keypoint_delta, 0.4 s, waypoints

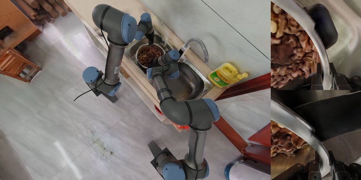R 103 1129 450, -54 84 0, -17 -10 -98, 16. L 157 1152 693, 27 95 -14, 17 10 98, 15. Camera 1819, 0 97 22, 100 0 0

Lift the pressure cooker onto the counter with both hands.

R497369492493496492500501523 L490352492492501499498506529
